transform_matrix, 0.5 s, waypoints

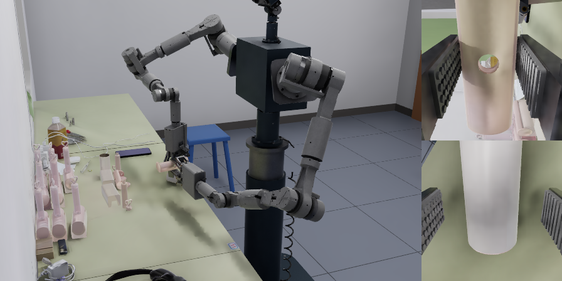R 314 -162 49, 0 -1 -100, 79 61 0, 64. L 359 -19 140, 18 -98 0, 0 0 -100, 35. Base. Camera 767 1599 846, -30 -89 -34, -95 32 0
right matrix: -0.611 0.792 0.001 0.314 0.792 0.611 -0.006 -0.162 -0.006 -0.003 -1.000 0.049; gripper: 0.064
left matrix: -0.983 0.001 0.181 0.359 -0.181 0.004 -0.983 -0.019 -0.001 -1.000 -0.003 0.140; gripper: 0.035
base: 0.000 0.000 0.000

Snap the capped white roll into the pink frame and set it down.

right matrix: -0.609 0.793 0.001 0.315 0.793 0.609 -0.006 -0.161 -0.006 -0.002 -1.000 0.041; gripper: 0.060
left matrix: -0.983 0.000 0.181 0.359 -0.181 0.003 -0.983 -0.019 -0.001 -1.000 -0.003 0.140; gripper: 0.025
